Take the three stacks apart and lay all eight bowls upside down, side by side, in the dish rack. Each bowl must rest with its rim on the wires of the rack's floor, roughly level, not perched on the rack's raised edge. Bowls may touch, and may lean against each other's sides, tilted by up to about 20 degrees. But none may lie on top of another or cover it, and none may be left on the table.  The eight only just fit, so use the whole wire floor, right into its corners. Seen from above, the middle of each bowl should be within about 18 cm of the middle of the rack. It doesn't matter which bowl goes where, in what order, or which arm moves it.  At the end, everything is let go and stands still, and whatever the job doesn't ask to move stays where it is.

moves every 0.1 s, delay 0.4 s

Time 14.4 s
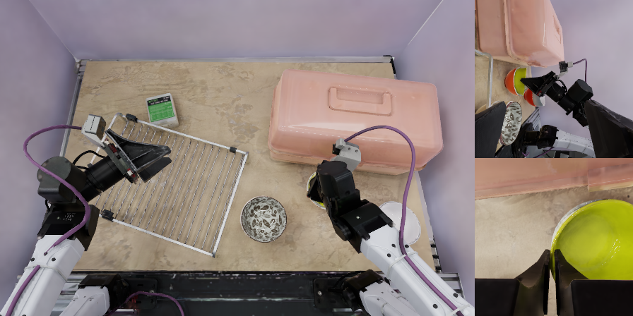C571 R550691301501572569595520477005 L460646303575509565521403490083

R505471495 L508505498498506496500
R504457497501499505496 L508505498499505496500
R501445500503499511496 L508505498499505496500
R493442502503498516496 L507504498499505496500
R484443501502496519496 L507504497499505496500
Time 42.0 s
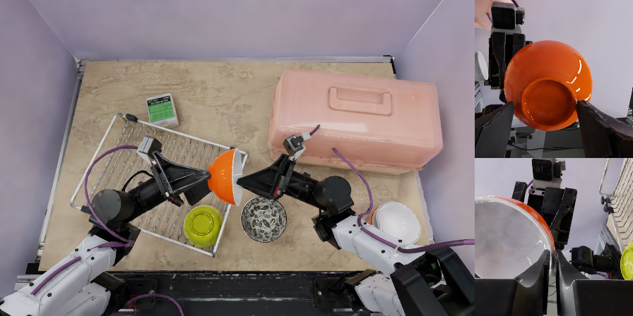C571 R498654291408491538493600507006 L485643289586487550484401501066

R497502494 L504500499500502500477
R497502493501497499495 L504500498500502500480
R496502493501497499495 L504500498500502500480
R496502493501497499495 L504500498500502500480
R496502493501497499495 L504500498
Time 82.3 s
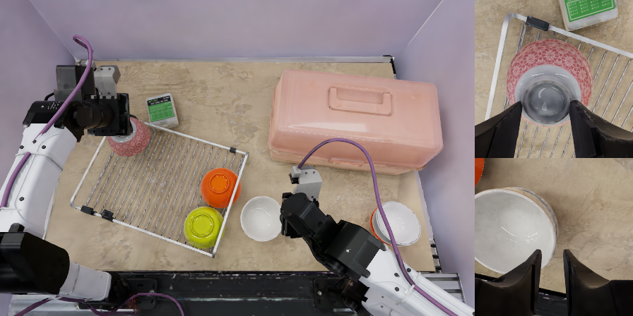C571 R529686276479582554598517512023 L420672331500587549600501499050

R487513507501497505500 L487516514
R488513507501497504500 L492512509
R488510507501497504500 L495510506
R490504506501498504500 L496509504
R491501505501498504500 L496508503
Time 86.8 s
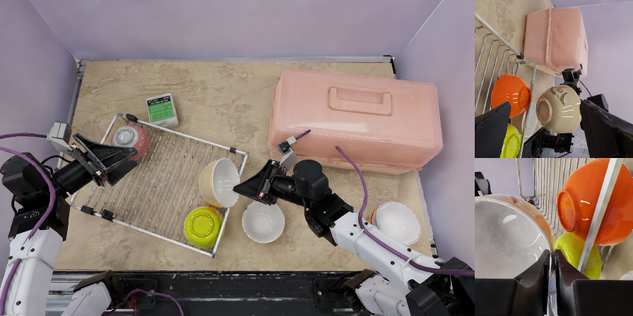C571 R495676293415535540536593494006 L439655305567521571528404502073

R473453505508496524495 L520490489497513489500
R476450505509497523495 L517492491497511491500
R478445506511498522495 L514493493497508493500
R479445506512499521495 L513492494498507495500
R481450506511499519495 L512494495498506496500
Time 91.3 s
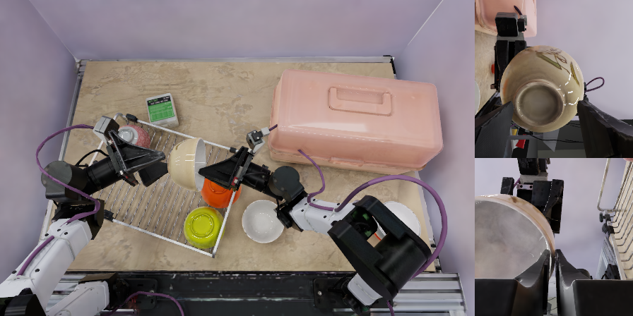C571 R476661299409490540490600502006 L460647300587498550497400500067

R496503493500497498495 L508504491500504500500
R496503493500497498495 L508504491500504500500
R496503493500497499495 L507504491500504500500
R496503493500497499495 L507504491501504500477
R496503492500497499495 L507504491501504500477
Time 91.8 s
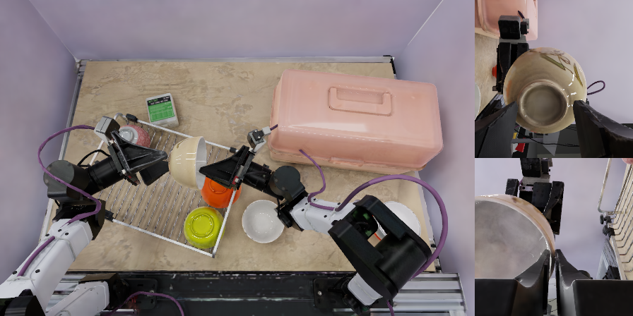C571 R476661300409490540490599502006 L461647301586499551498400501059

R496504493500497498495 L507503491501504500483
R496503492500497499495 L507504491500505501500
R496503493500497499495 L507505491500505501500
R496502493500497499495 L507505491500505501500
R496502493500497499495 L507505491500505501500
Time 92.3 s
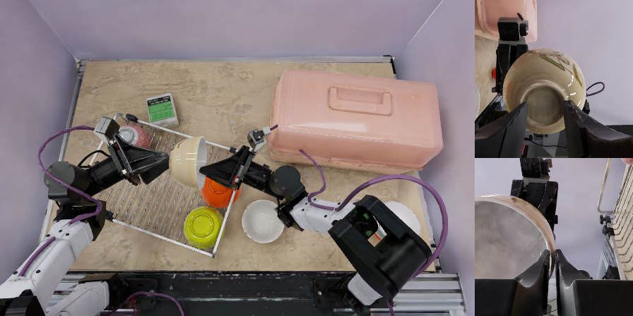C571 R476661300409490540490599502006 L461647301585498552497400500038

R496502493500497499495 L507504491500505501500
R496502493500497499495 L507505491500505501500
R496502493500497499495 L507505491500505501500
R496502493500497499495 L507505491500505501500
R496502493500497499495 L507505491500505501500
R496502493500497499495 L507505491500505501500
R496502493500497499495 L507504491500505501500
R496502493500497499495 L507505491500505501500
R496502493500497499495 L507505491500505501500
R496502493500497499495 L507505491500505501500
R496502493500497499495 L507505491500505501500
R496503493500497499495 L507505491500505501500
R496502493500497499495 L507505491500505501537
R496502493500497499495 L507505491500505501537
R496501492501497499495 L507506490499506501527
R496495492503497501495 L507508490497506501500
R496494492503497501495 L507508490497506501500
R496494492503497501495 L507508490497506501500
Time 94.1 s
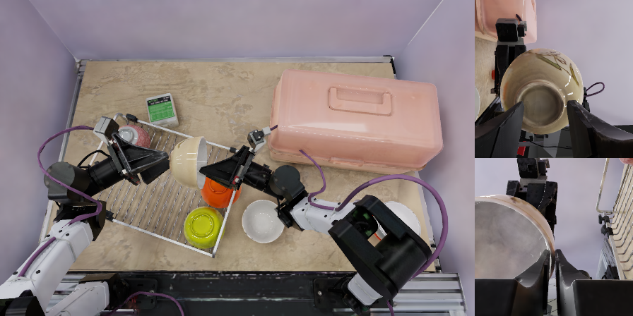C571 R476662300409492541492600500006 L461646301585497553497400499059

R496494492503497501495 L507508490497506501500
R496494492503497501495 L501508490497506501500
R496494492503497501495 L495509491497506501500
R496494492503497501495 L488509491497507501500
R496494492503497501495 L484509491497506501500
R498494495503498502495 L482508494497504500500
R501494500 L483507498497502500500
R504494505502502502495 L483506501
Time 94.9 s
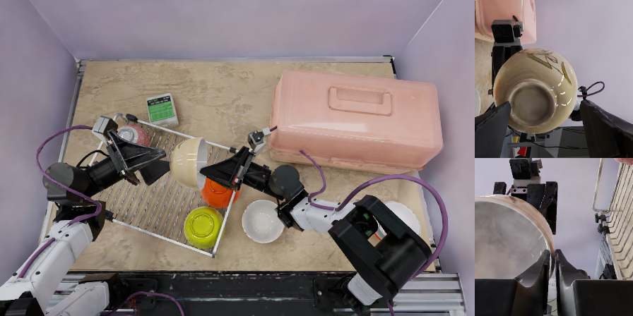C571 R476663299409493540493600499006 L460646301585497552498400498073

R506494509502503502495 L483506503
R506495510501504502495 L482505504
R505496508501503501495 L482504505
R504497507500503501495 L482503505
R502499505 L484503505
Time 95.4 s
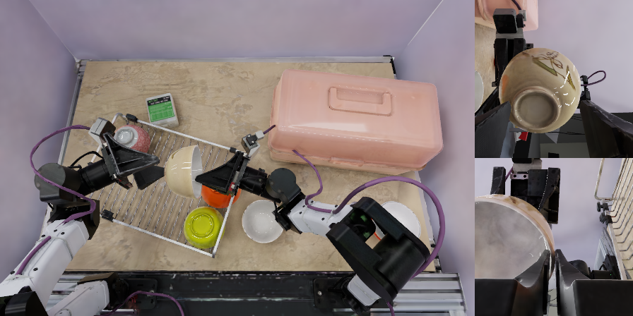C571 R474663295406493534493600500006 L457647297589498546498400499073

R500499502 L487502505
L489502505499497499500
L490502506499497499500
L490503506499496499500
L490503507499496499500
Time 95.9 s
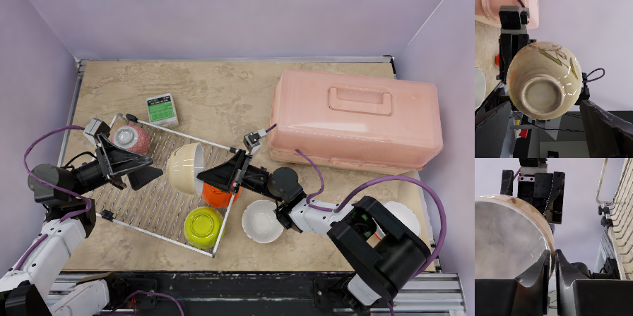C571 R475662296407491536492600502006 L454648297589499545498400500073

L492503505499497499500
L495502503
L498502501
hold
hold
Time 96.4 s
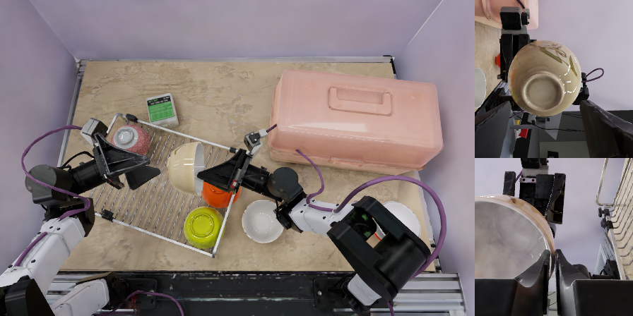C571 R475662297408491537491600502006 L452648298589498546498400500073

hold
hold
hold
L505502499499500501500
L510503497
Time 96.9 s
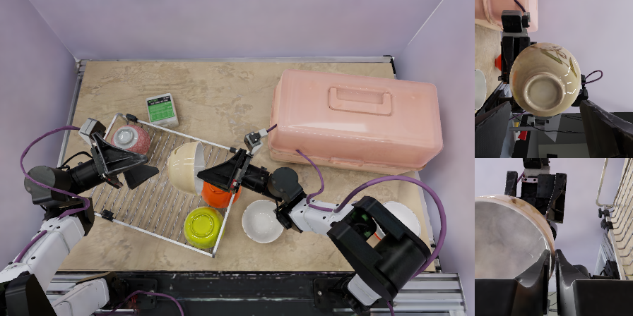C571 R475662297408491537491600502006 L451648298588498547497400500073

L515503497
L518501497500499502500
L519500499501498502500
L517499501501497502500
L515500502501497502500
L513501503501497501500
L512500503501497501500
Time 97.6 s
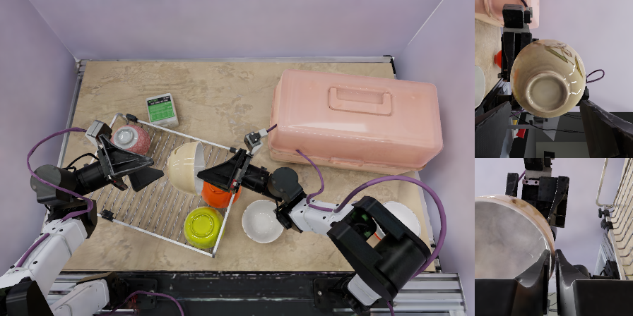C571 R475662297408491537491600502006 L455649297589499545498400502073

L509500502502498501500
L506499502502498501500
L505499501502498501500
L506499501502498501494
L508499500502499501494
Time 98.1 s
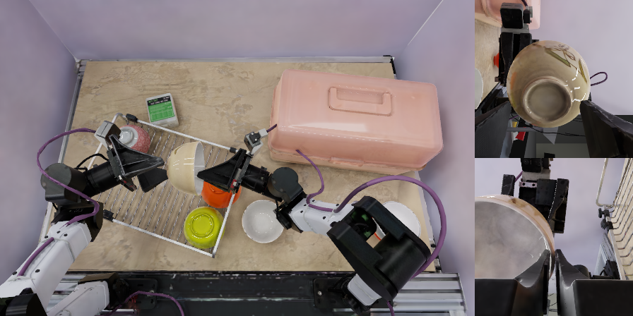C571 R475662297408491537491600502006 L460649297589500546498400503073

L508499500502499502489
L507498500502499502493
L505498500503499502493
L505498499503500501500
L505498499
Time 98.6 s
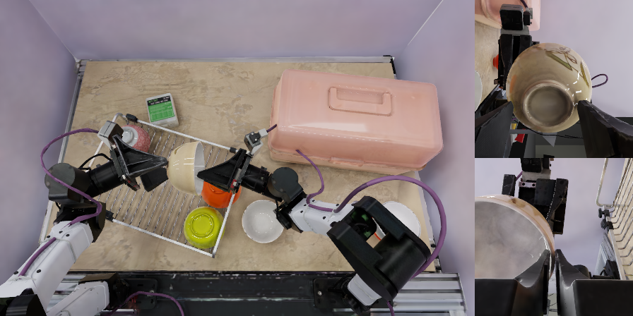C571 R475662297408491537491600502006 L461649297588500547498400503067

L505498498
L505498498
L505498498
R499499498 L504498497502501501476
R499499497 L504498497502501501476
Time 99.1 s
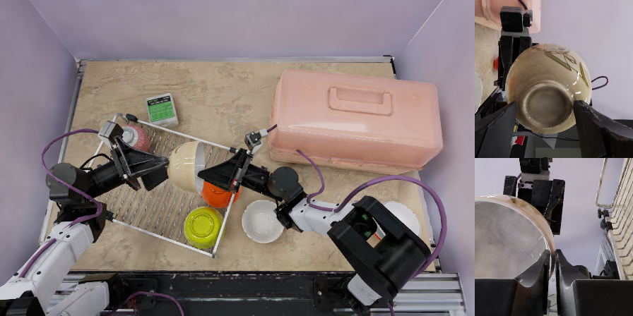C571 R475662297408492538492600501006 L461649298588500548498400503060

R498499497 L504499496502502501481
R498500497 L503500496501502501483
R498501497 L503501497501502501483
R498501497 L503501497500502501483
R498501497 L503501497
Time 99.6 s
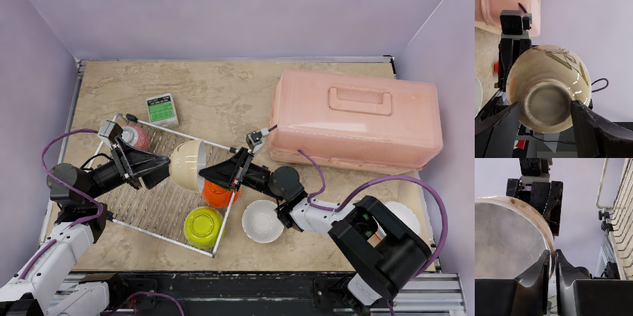C571 R476662298408491539491600501006 L462649299587500550498400502053

R498501497 L503501497
R498501497 L503501497
R498501497 L503501497
R498501497 L503501497
R498501497 L503501497
R498501497 L503501497
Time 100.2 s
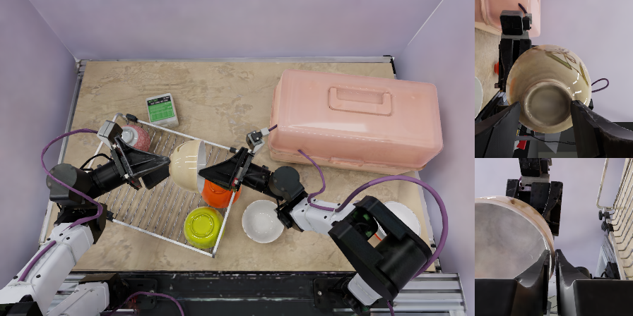C571 R476661298408491539491600501006 L462649298587500550499400501053

R498501497 L503501497
R498501497 L503501497
R498501497 L503501497
R498501497 L503501497
R498501497 L503501497
R498501497 L503501497
R498501497 L500501497
R498501497 L498501497
R498501497 L495501498
R498501497 L493501498
R498501497 L493501498
R498501498 L495501497500503501490
L496501498
L496501498
L496501498
L496501498
L497501499
L497501500
R501501502 L498501501
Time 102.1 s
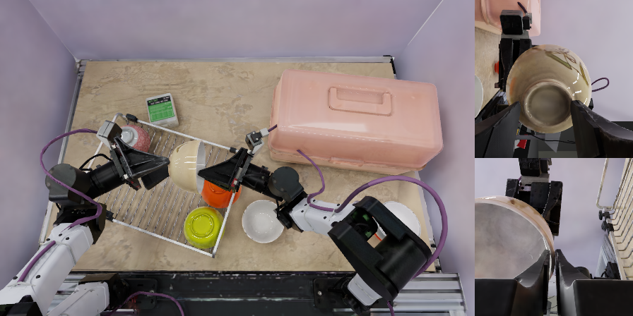C571 R475661298408491538491600501006 L461649298587500550499400501053

R502500502 L499500502
R502500503 L499500502
R502500503 L499500503
R502500503 L499500503
R502500503 L499500503
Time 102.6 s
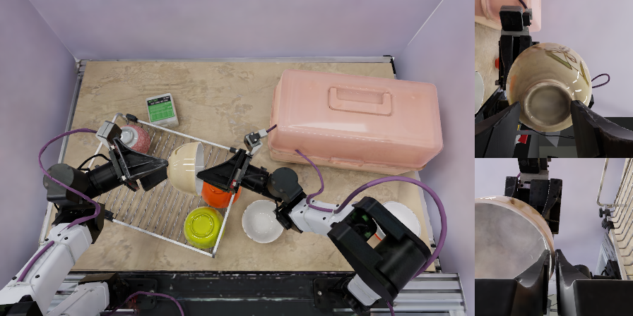C571 R475662297408491537491600501006 L461649297588500547499400501053

R502500503 L499501503
R501500502 L499500502
L499500502
R500500501501500500514 L499500502
R500500501500500500514 L499500502
R500500501500500500513 L499500502
R501503501 L499498501
R501503501 L499498501
R500503500 L499498501
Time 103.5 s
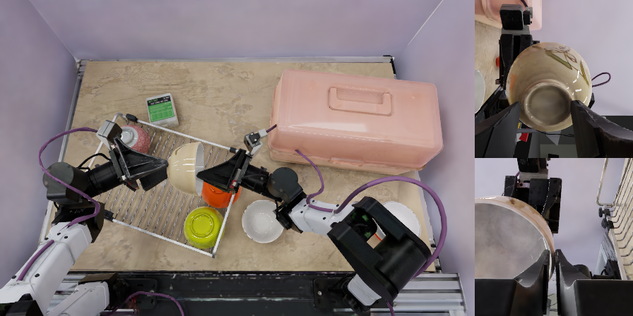C571 R475661297408491537491600502012 L461649297589501546500400501053

R500503500 L499498501
R505503500 L495498502
R510504500 L490498502
R520501496499501495500 L479498501501495501490
R528498491499501491500 L471498499503492504490
R535497483498501484500 L466498496505487509490
R534506477496500476500 L468498491506485513490
R531529474490500469500 L471499488505485518490
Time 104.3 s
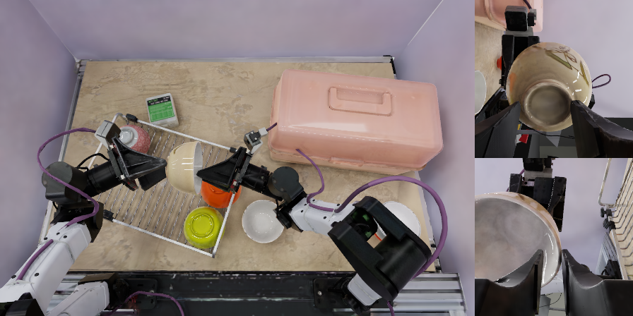C571 R475661297407490536491600503019 L459649298588501548500400502053

R530550474485500463500 L472502492503484520490
R530564476482501460500 L471503497500485522490
R532567476481501459500 L471504498499486524490
R533561476483501461500 L472504497497488526490
R536554476485501462500 L473505496497490527490
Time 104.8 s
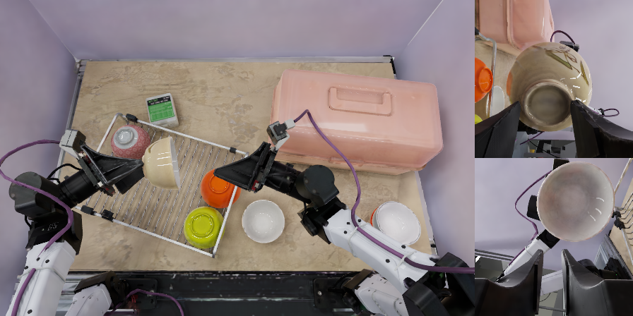C571 R488642292408492538498599516019 L445648297575508566512401497053

R538554476486502463500 L475503496496492528490
R540556477486503462500 L476503497496494529490
R542558477486503462500 L476503498495496529490
R543557477486503462500 L476503500494497529490
R544556478487503462500 L476504502493499529490
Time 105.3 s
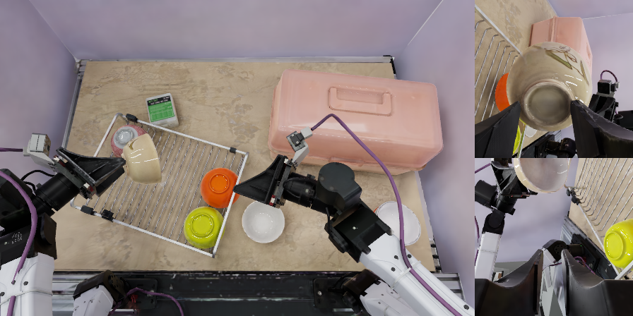C571 R498647284411524540530595512019 L433650298554529579540409505053

R545555478488502463500 L477503504493501530490
R545556480488502463505 L479503506493503530490
R545556480489502464505 L480503507493504529490
R543557483489502464500 L480504508492505529490
R542557485490502464500 L480504509492506529490
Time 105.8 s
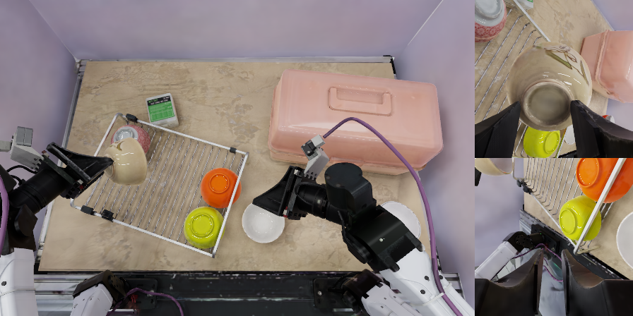C571 R510655279425552542559580507019 L422652299533552579568429519053

R537558488490502464500 L481507511491507529490
R533558489490501464500 L483509511492508527490
R527549490491501471500 L488504509495506521490
R524546491491501473500 L492504508496506518490
R522542491492501475500 L496501508497506516490
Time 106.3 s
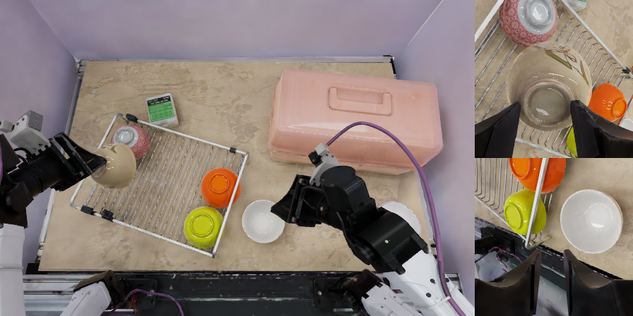C571 R521666277446573542581558503024 L413658301514572568587459526053

R520543490491501475500 L498500511498507514490
R520541490491501477500 L499500511499506513490
R520534489492501481500 L499496510501504509490
R519531489493502482500 L500493509502504508490
R517530488493501483500 L502494509502504506490
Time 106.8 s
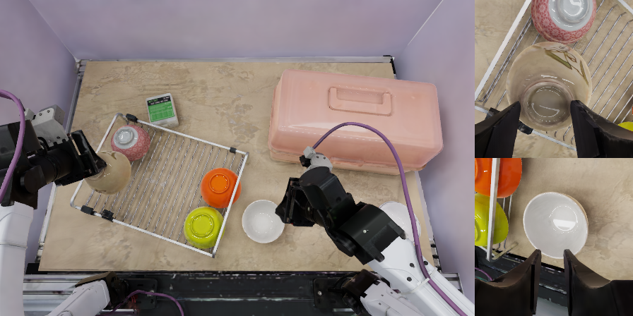C571 R525676278464584542592538502024 L410665302500583556596484524053

R516532487492501482500 L503496510502505506490
R516533488492502483500 L505497510501505506490
R517532489492502483500 L505497510501505507490
R517528489493502485500 L504496510502504506490
R517525489493502486500 L503493510503503504490
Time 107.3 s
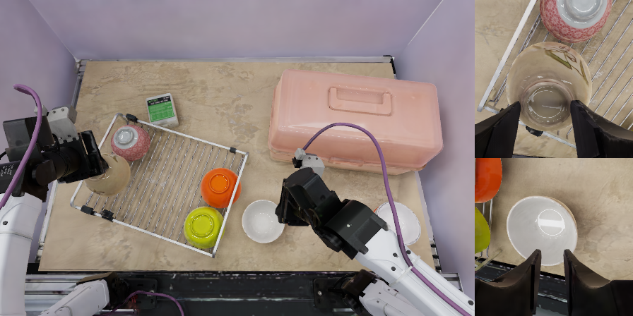C571 R525681279473587541596528502024 L409668303494586552598494521053

R516522488493502488500 L502491509504502503490
R516521487493502489500 L502490509505502502490
R516521487493502489500 L503490509505503501490
R516521487493502489500 L503490509505503501490
R515520487493502490500 L503490509505502501490
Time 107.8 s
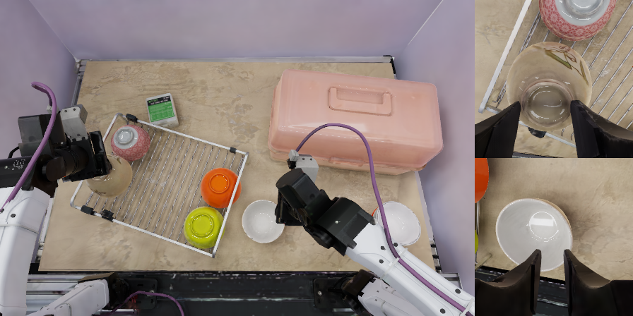C571 R525684279479589541597522502024 L410671303491587548598500518053

R515517487493502491500 L503490508505502500490
R513512489495501494500 L501491507504501500490
R508507492497500496500 L500494504
R504503496 L501497502
hold
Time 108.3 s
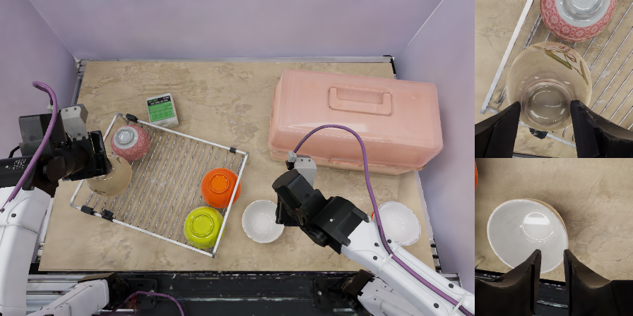C571 R527687278484591539599517501024 L410670304491586549598501517053

hold
R499499501
R499499501
R499499501
R499499501
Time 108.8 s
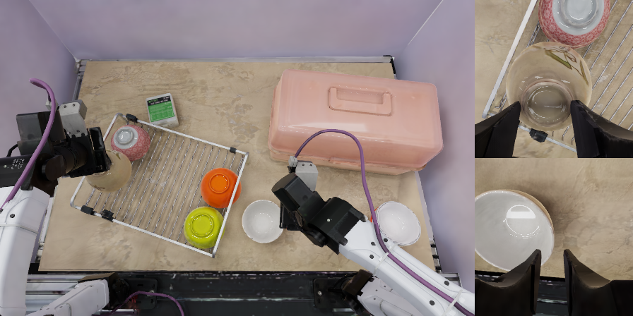C571 R530690276489593535599512499024 L410668306490585552599501517053

R499499501
R499499501
R499499501
R499499501
R498501501 L500505497499500500490
R498503501 L500510496498500499490
R498506501 L500516495497500499490
R498507501 L500522495495501498490
R497507501 L499531495495501498490
R496506502501500503500 L497537495495501498490
R495506503501500503500 L492540497495501499490
R495506503501500503500 L488538499496500499490
R494510503 L487533501497500499490
R493515503 L488529501
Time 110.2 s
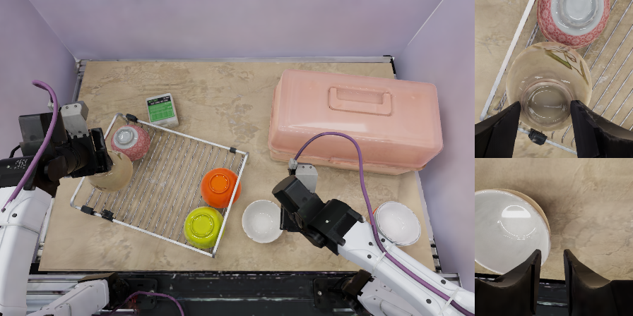C571 R530693275490593535599511499024 L410671306491585552599500516053

R493516502 L492525499497501499490
R492515502 L494522499497501500490
R492509503 L495519497497500500490
R493505503 L495518496497500500490
R494502502 L495517496497500500490
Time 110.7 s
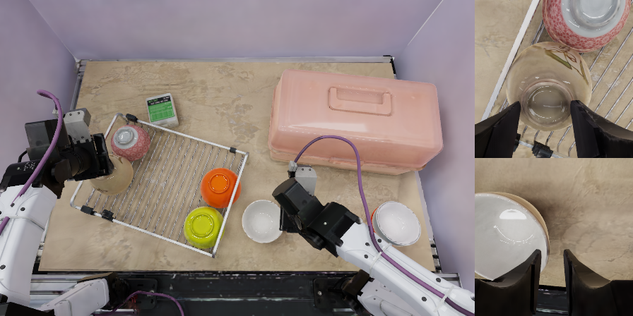C571 R530697275489593536599512499024 L407679306492586551599500516053

R495502501 L495516496497500500490
R496503500499500501494 L495516496497499500490
R496503500499500501494 L495516496497499500490
R496502500 L496514496497499500490
R497502499 L498509497
